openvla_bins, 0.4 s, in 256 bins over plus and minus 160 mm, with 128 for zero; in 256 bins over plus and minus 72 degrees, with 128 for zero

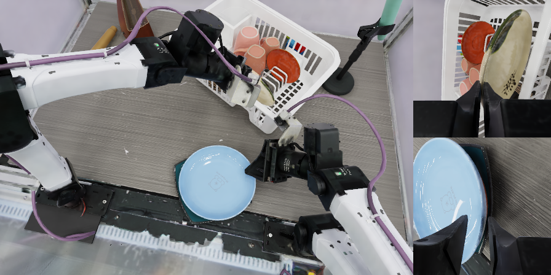R 120 80 678, -63 -12 76, 77 -1 64, 27. L 96 -162 632, 85 4 53, -33 82 47, 4. Camera 715, 1 -44 -90

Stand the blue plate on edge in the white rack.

124 136 132 126 127 126 79 124 145 156 125 124 130 0
